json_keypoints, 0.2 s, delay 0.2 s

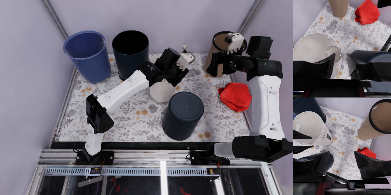R 357 -305 324, 75 30 -59, 35 -94 -3, 90. L 351 -130 256, 48 -65 -59, -83 -55 -7, 42. Camera -123 13 858, 51 2 -86, 1 -100 -2
{"right": {"points": [266.8, -340.9, 394.5, 337.8, -253.8, 325.2, 376.2, -356.9, 322.4]}, "left": {"points": [293.4, -51.7, 327.2, 324.7, -146.4, 253.7, 376.3, -112.7, 258.3]}}

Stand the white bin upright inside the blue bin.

{"right": {"points": [266.8, -340.9, 394.5, 337.7, -253.4, 325.2, 376.4, -357.2, 322.4]}, "left": {"points": [294.4, -53.4, 315.4, 325.0, -147.7, 240.9, 377.0, -113.3, 245.0]}}
